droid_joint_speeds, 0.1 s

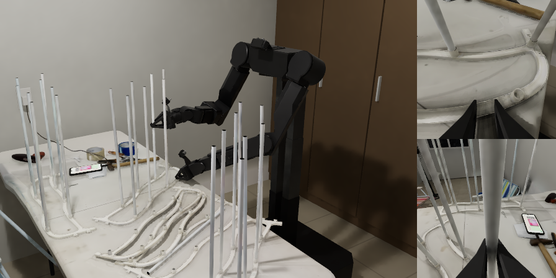R joints -13 24 27 -104 -16 -40 31, 507 -257 285, 96 -18 -22, -18 -98 0, 10. L joints 26 8 -58 43 15 -11 -8, 412 -200 20, 41 -73 -55, -87 -49 1, 22. Camera 1376 1486 921, -53 -78 -34, -83 56 0

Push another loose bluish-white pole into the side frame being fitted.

[-0.01, -0.01, 0.00, 0.03, 0.01, 0.00, 0.03, 1.00, 0.00, -0.01, 0.00, 0.03, 0.00, 0.00, -0.02, 0.77]
